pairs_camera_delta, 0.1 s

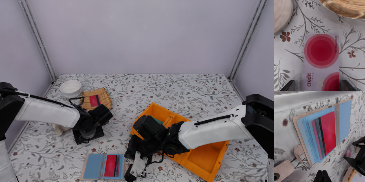R -38 247 663, -66 47 59, -72 -62 -32, 0. L -218 197 780, -23 35 91, 91 -25 32, 66. Camera 668, -2 -76 -65

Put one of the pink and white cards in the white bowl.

R: position x=+0 y=+0 z=+0 rotation rx=-0.1 ry=+0.0 rz=+0.0 | L: position x=-2 y=-25 z=+0 rotation rx=-9.0 ry=+4.4 rz=-3.4 grip=+1
